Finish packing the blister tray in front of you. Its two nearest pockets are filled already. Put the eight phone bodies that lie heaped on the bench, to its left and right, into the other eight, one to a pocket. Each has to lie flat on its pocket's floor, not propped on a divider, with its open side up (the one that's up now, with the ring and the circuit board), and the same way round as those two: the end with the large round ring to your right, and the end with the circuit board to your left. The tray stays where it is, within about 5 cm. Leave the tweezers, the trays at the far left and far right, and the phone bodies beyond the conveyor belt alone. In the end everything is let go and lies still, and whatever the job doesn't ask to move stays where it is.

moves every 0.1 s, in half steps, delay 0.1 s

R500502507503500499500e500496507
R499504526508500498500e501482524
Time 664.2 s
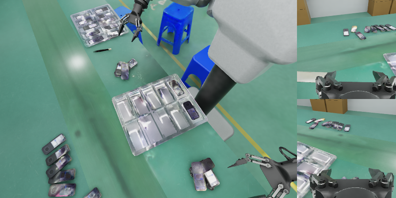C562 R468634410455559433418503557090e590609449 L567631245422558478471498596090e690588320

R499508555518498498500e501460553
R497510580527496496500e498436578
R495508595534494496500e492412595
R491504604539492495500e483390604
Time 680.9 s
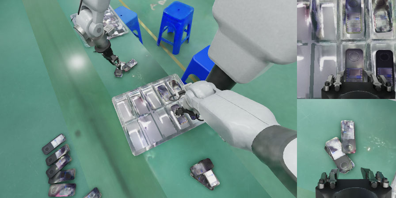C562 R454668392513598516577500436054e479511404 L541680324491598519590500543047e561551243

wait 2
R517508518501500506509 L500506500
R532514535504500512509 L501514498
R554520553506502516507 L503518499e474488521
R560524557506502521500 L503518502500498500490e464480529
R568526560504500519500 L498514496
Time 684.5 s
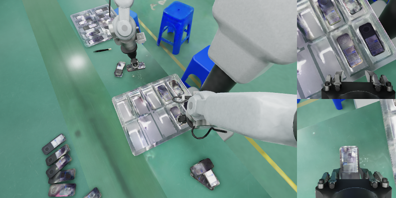C562 R482672392509598519519517403046e480519427 L545668304502598522600500490055e559518249

R533508436493554496490 L509484417497542501500
R533508436493554496490 L513486415498544499500e534470484
R537508438492554497490 L509486415498544499500e539480478
R537508438492554497490e501536524 L509486417500542500500
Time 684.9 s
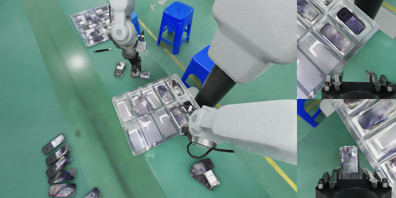C562 R488673379516598509480512403046e479524427 L548665287509598520591500458055e565511247

R540508436491554496490e501540527 L507486418499542502500
R540508436489556498490 L510490416497542501500
R542510437491554499490 L510494416500542500500e526492486
R544510438491554499490 L510496416500542500500e530498479
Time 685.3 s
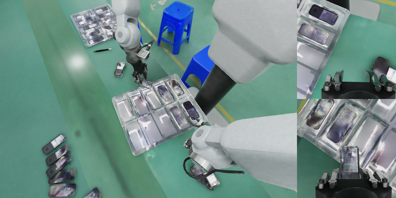C562 R495675366517598496442506419046e479532431 L550663271515598516571501430055e569508245

R544516438492554502490 L506508422499538502500
R546520442492554502490 L505516431499536502500
R546528449493550500490 L509522446498530499500
R542536456493548500490 L511524459499524497500
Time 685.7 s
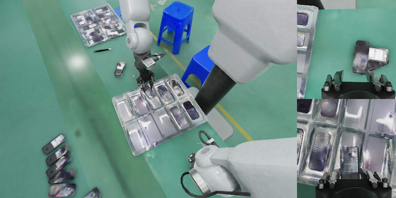C562 R501679354510598484415500448046e479541432 L551665257517598510550500413055e572509242

R530526477497526498490e496532485 L506516480501512498500
R524510497499504497490e496504485 L502506494
R501500498
R498498496 L503502502
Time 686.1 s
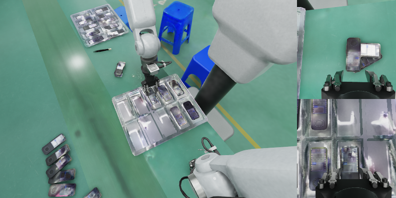C562 R505682351509598481409500458046e479546431 L552667254518598509545500411055e572511242

L503502502
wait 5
R500508500500502500490 L519510511495500504509
R502514501 L539522521488502507509
R503518502e491492474 L560534533487504506507
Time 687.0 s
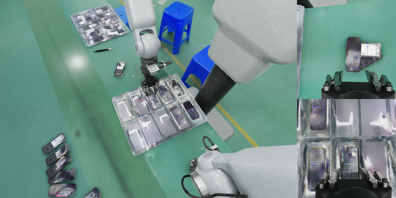C562 R504683351508598481409499458046e478546429 L554669255515599505546498411062e572512241

R503516502e489484466 L560542535486504507500
R496512502 L544548524488502507500
R496510502 L526550515492502504500
R499508502 L506540502494502501500
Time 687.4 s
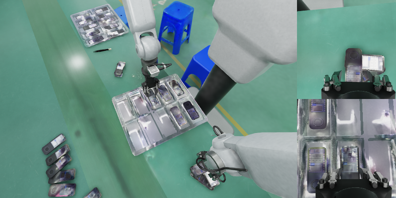C562 R504685351508598481409499458046e477544425 L563679259510599496545492411063e569519240

R501510503e491484467 L500530500
R502510501e489478459 L491522496e502524494
R496508502 L493518496e506520492
R496506499 L497510498
